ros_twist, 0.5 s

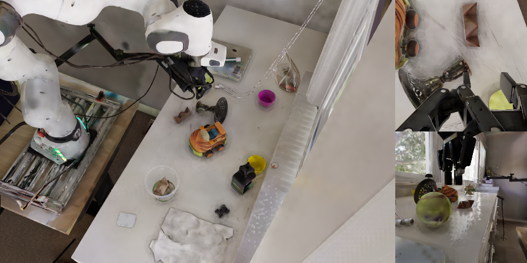R 425 207 84, -2 1 -100, -84 55 2, 43. Camera 679 -485 1009, -18 50 -85, 94 33 0

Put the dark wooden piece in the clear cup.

twist: {linear: {x: -0.014, y: -0.045, z: -0.023}, angular: {x: 0.00, y: -0.01, z: 0.11}}
gripper: {position: 0.043}
